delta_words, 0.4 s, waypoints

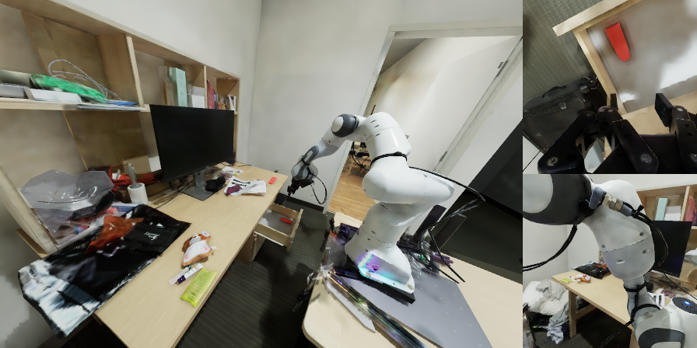R 321 618 1025, -8 99 11, -76 1 -65, 49. Camera 554, 5 42 91, 99 -12 0

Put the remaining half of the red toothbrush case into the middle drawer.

R left 16 up 109 near 3 tipnear 3 cw 23 open 17
